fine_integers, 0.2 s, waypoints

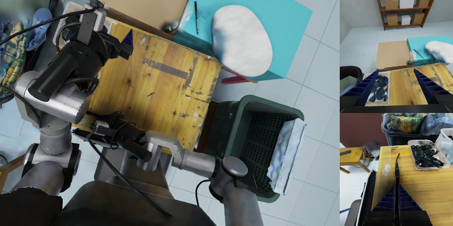R 142 220 35, 6 80 -59, 100 -7 0, 11. L 449 224 263, 83 -11 -54, -14 -99 -1, 103. Camera 284 94 845, -5 -17 -98, 31 -94 15
14172,21971,3484,-17258,-16101,-8751,1078,44887,22360,26345,27025,-1904,14705,10340

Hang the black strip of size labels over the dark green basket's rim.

15301,20873,7531,-17058,-15998,-8911,0,44887,22360,26345,27025,-1903,14705,10340
